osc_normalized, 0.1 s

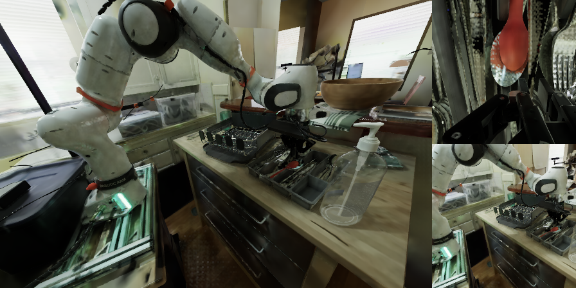R 699 -194 47, 12 2 -99, -16 99 0, 16. Camera 215 -554 383, 30 85 -43, 92 -38 -11

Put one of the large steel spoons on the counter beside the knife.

[0.004, 0.001, -0.002, 0.000, 0.000, 0.000, 0.99]
